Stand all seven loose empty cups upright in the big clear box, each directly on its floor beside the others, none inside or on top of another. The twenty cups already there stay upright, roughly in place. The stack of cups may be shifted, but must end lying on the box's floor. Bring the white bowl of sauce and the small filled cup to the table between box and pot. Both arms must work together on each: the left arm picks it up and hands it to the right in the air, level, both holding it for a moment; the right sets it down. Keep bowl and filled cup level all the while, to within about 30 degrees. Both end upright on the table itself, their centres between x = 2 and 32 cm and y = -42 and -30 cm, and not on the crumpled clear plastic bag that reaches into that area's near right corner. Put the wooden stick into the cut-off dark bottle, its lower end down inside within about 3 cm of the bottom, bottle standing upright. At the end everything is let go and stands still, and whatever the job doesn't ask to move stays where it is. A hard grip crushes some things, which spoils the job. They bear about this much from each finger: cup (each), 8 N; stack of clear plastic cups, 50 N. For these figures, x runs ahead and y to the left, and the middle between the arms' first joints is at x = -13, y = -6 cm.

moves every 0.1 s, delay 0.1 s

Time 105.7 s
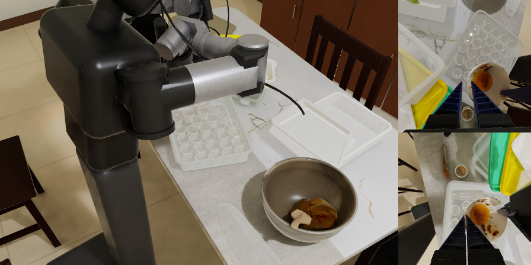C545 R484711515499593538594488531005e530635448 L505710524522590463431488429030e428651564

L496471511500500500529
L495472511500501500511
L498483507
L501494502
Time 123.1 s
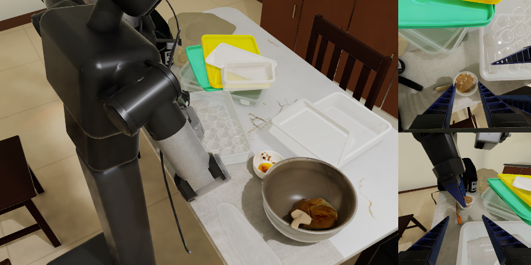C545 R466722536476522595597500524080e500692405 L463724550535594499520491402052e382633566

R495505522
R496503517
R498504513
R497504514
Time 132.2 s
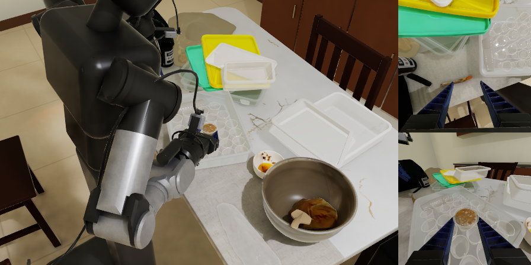C545 R507722481537524590592500462051e456675361 L462714552535594498520491402066e380623565

R518500475500508500500
R512502482500506500500
R512501482500506500500
R517502474499508500500
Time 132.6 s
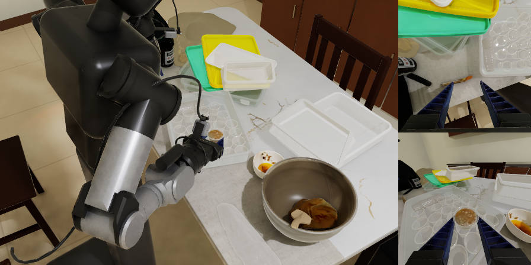C545 R513722473545523586588500453051e451672360 L462714552535594498520491402066e380623565

R512501482499505500500
R512501483500505500500
R518501475501508500500
R521503469500509500500
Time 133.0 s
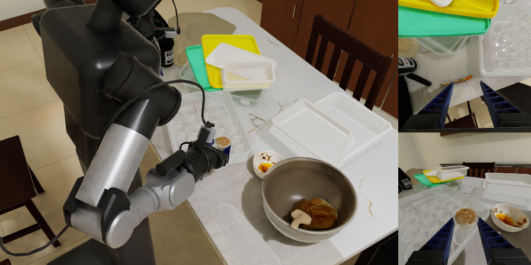C545 R518722466552524582585499447051e447670360 L462714552535594498520491402066e380623565

R520502468499509500500
R512502481499506500500
R511504482500506500500
R515506474500509500500
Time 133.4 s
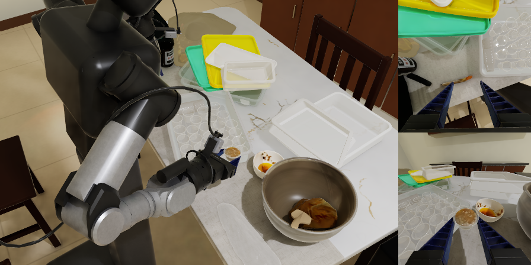C545 R526723454562524575577499437051e442667361 L462714552535594498520491402066e380623565

R511515470499507501500
R505521472500504500500
R498528476
R493531480
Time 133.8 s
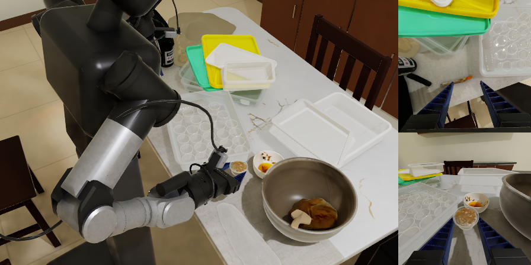C545 R529729443568524570572499431051e439667363 L462714552535594498520491402066e380623565

R496519490
R499516495
R499519497
R499518498
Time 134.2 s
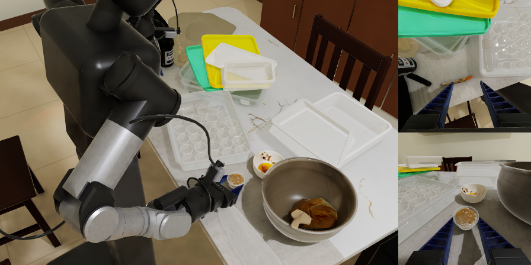C545 R527738439568524569572499430051e439670364 L462714552535594498520491402066e380623565

R500511500
R501503501500499500523
R500501501500500500523
R500500501500500500513
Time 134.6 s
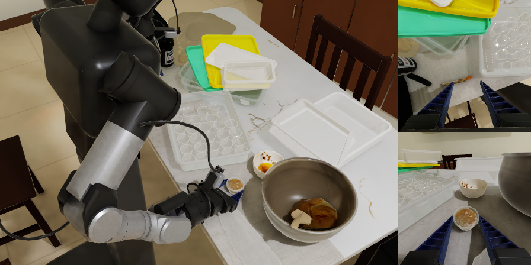C545 R527742438568524569572499430065e440672366 L462714552535594498520491402066e380623565

hold
hold
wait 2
R500485501
R500470501
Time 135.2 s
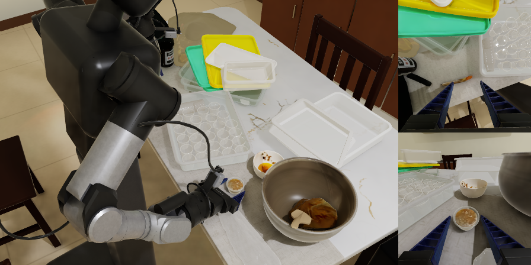C545 R527741439568524569572499430072e440671365 L462714552535594498520491402066e380623565

R500463500
R500463499
R500478499
R500494499
